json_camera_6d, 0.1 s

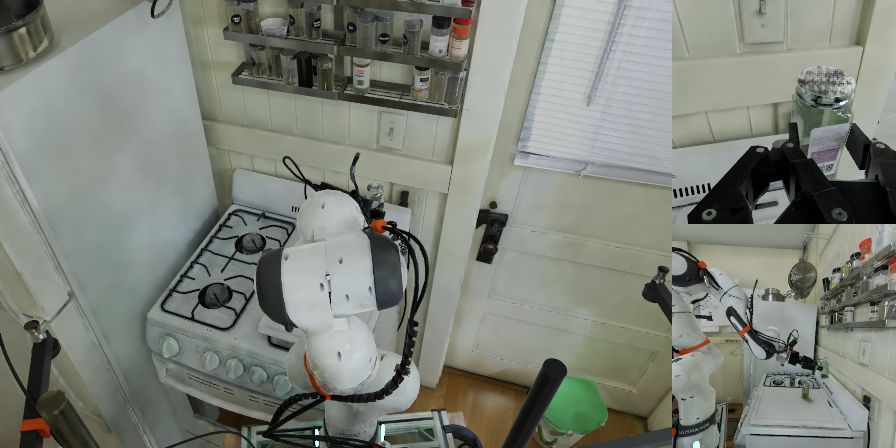R 97 -53 1429, 50 -41 76, 86 37 -36, 43. Camera 1236, 0 -73 -68
{"arm": {"position": [0.097, -0.053, 1.429], "rotation": [0.131, -0.834, -0.535, 0.857, 0.367, -0.361], "gripper": 0.043}}

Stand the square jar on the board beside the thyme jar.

{"arm": {"position": [0.095, -0.021, 1.445], "rotation": [0.139, -0.837, -0.530, 0.862, 0.365, -0.351], "gripper": 0.004}}
